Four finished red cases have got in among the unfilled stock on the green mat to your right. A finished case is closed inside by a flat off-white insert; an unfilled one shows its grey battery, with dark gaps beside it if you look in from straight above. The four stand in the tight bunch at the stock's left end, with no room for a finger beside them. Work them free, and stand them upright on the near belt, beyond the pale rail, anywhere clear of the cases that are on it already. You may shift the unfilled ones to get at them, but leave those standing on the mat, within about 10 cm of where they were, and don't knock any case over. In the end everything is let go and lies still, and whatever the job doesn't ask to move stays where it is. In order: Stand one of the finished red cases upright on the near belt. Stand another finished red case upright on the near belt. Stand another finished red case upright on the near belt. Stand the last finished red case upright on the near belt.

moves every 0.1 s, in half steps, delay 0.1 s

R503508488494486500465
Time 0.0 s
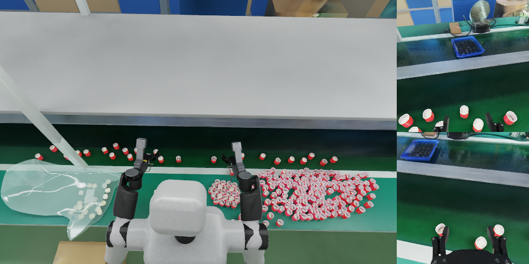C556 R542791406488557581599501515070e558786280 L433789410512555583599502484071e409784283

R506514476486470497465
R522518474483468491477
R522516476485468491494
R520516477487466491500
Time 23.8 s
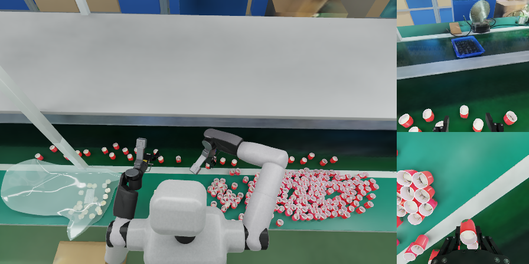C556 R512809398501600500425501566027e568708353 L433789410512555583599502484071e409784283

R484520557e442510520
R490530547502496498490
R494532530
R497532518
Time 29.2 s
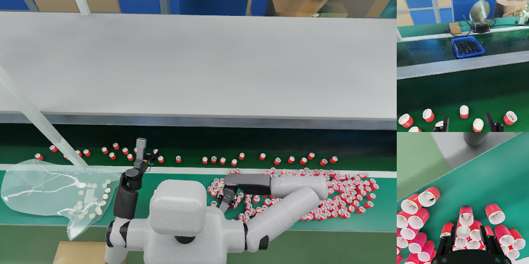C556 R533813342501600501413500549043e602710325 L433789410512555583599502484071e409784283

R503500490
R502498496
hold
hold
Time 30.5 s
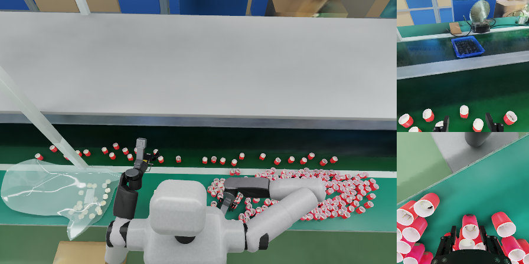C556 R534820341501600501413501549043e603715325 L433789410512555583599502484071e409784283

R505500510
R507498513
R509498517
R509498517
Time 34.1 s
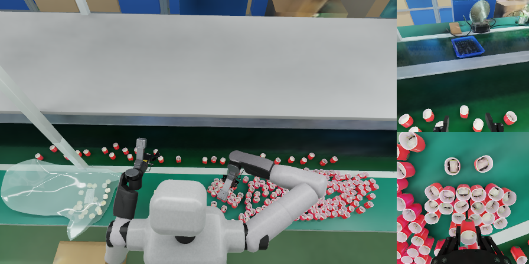C556 R539807368501600500413501549026e600708328 L433789410512555583599502484071e409784283

R509502571
R507504571
R507504571
R507504569e465488535
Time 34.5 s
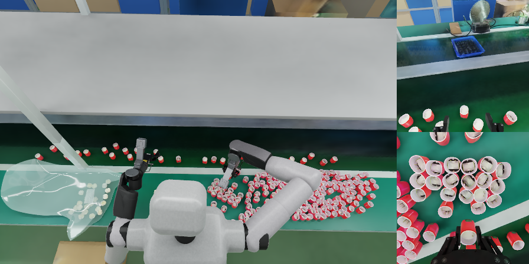C556 R541808383501600500413501549026e595707334 L433789410512555583599502484071e409784283

R507504569e463488535
R511502571
R509504571
R507506569
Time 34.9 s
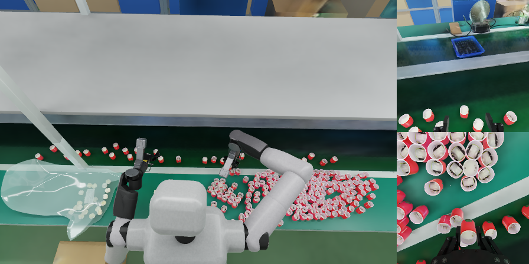C556 R543808396501600501413501549026e588707341 L433789410512555583599502484071e409784283

R505504571
R505504571
R507504569
R506522559
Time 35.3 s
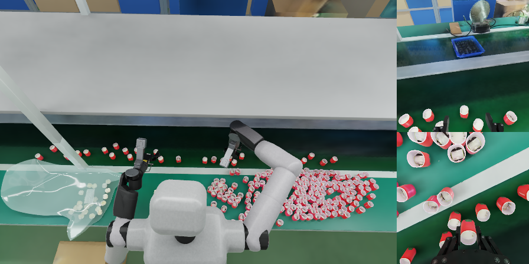C556 R544809410501600501413500549026e580710347 L433789410512555583599502484071e409784283

R503534546
R502534530
R501530518
R499528510e479512510
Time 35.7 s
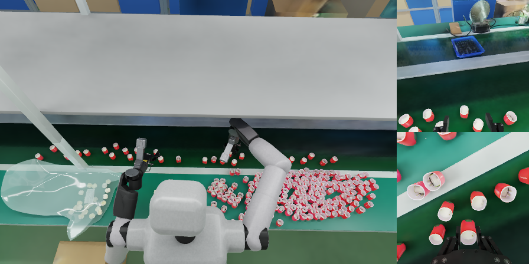C556 R545814419501600501413501549026e572715352 L433789410512555583599502484071e409784283

R498526506e481510509
R502522504
R502520504
R502516502
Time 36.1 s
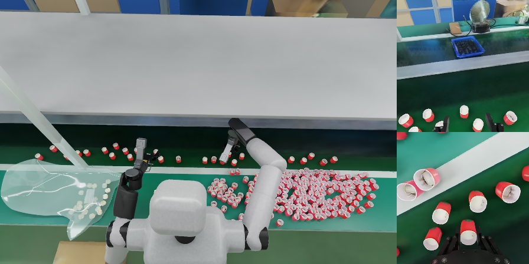C556 R545818420501600501413500549026e569717353 L433789410512555583599502484071e409784283

R500514500
R500516500
R500518500
R500512500
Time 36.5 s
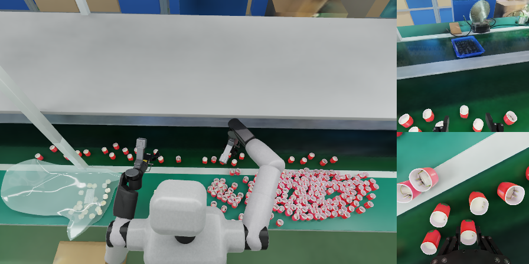C556 R545821420501600501413500549026e568719354 L433789410512555583599502484071e409784283

R500504500
hold
hold
R500500500500500500519
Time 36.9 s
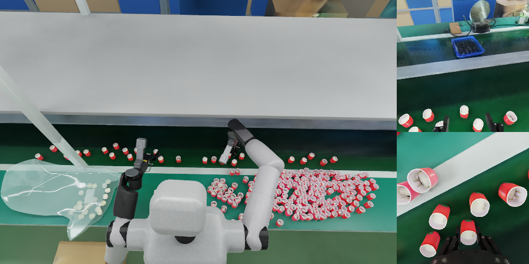C556 R545822420501600501413501549026e568719354 L433789410512555583599502484071e409784283

R500498500500500500519
R500496500500500500514
R500494500
R500474498
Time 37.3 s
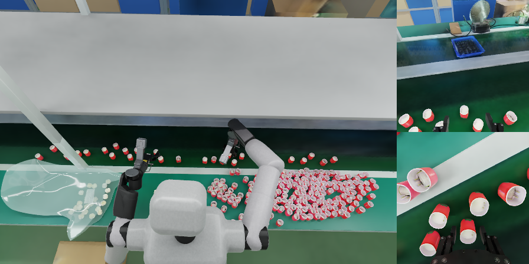C556 R545821421501600501413500549043e568718354 L433789410512555583599502484071e409784283

R502454500
R493444481
R485444457
R481464438
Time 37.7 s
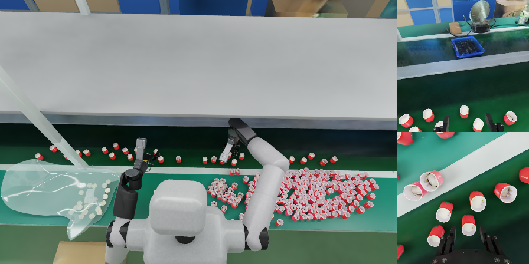C556 R544813417501600500413501549044e572713352 L433789410512555583599502484071e409784283

R481482436
R481496430
R481498430
R481500430
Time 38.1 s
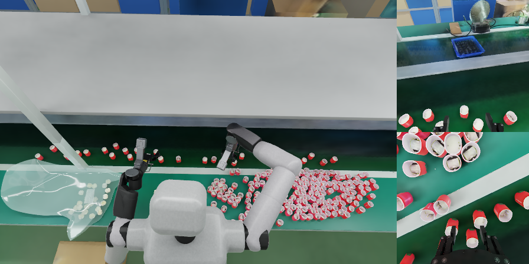C556 R540810404501600501413501549044e581707346 L433789410512555583599502484071e409784283

R481502432
R483506437
R484506445
R487504455
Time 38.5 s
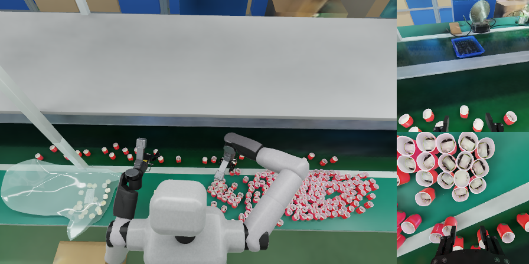C556 R536811391501600501413501549044e586706342 L433789410512555583599502484071e409784283

R492502475
R495502482
R495504482
R494504477
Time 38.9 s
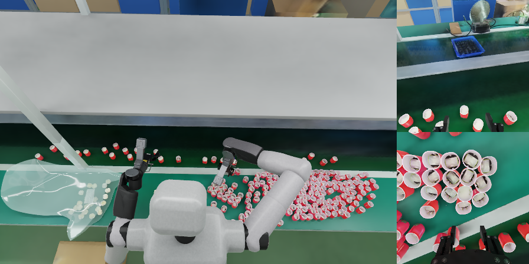C556 R535811386501600501413501549044e588705341 L433789410512555583599502484071e409784283

R495504482
R495502486
R495502486
R495502486
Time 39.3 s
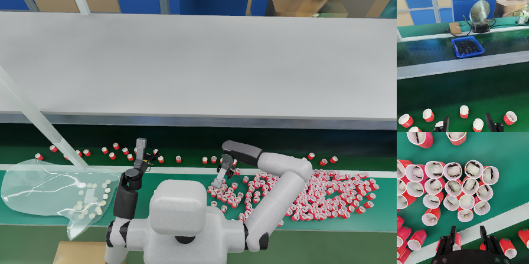C556 R534812382501600501413501549044e589705340 L433789410512555583599502484071e409784283

R497504486
R499502492
R500500496
hold
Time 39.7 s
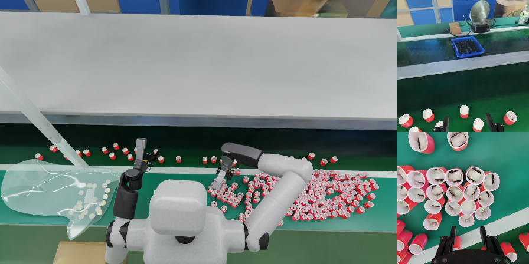C556 R533813380501600501413501549044e589705340 L433789410512555583599502484071e409784283

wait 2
R502508498500508500500
R502514496500516500500
R502532494500510500500
R500544496
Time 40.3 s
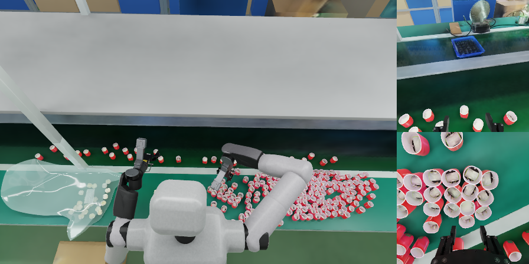C556 R533815380501600501416500554044e589706340 L433789410512555583599502484071e409784283

R499536492
R497520490e502522500
R491508485e506518496
R484502475
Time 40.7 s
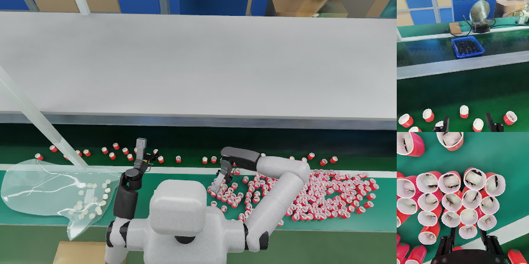C556 R533820379501600501416500555044e589710341 L433789410512555583599502484071e409784283

R484500475
R488500479
R489500483
R493500489
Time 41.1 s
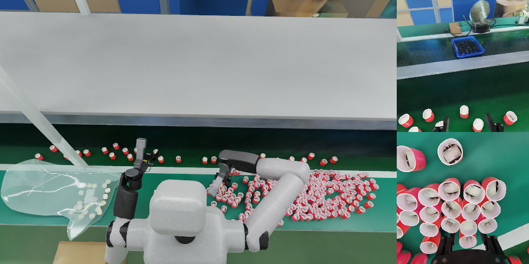C556 R531820375501600501416500555044e589711340 L433789410512555583599502484071e409784283

R493500491
R491500489
R489500485
R491500485
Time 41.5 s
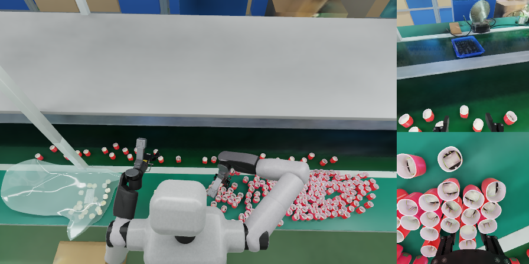C556 R529820373501600501417500555044e589711341 L433789410512555583599502484071e409784283

R495500490
R496500496
hold
hold
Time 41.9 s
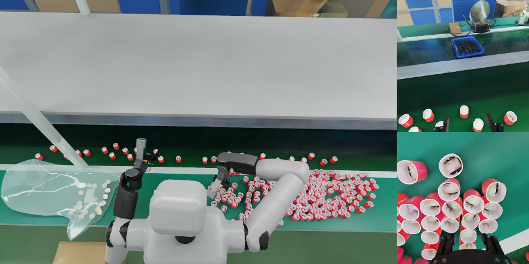C556 R529820372501600501416500555044e589711341 L433789410512555583599502484071e409784283

hold
R498500498498500500473
R500500498498500500473
R500500500500500500483
R500500500500500500492
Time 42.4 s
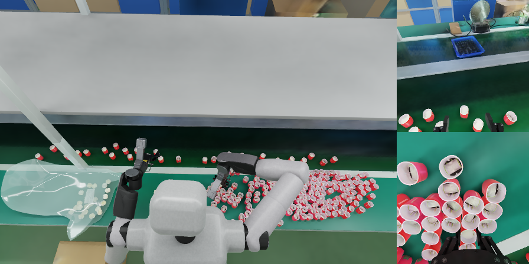C556 R528820372501600501416501555026e589711341 L433789410512555583599502484071e409784283

R500500500500500500492
R500500500500500500492
R500478500
R500456500
R498432504
R500422504
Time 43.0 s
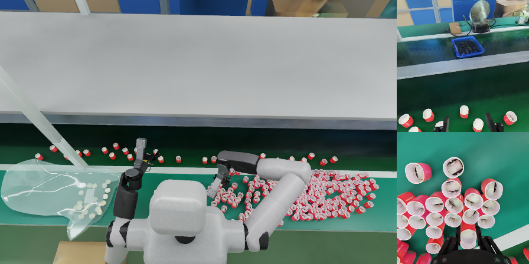C556 R529815371502600500416501555026e590709339 L433789410512555583599502484071e409784283

R498450506
R498482506
hold
hold
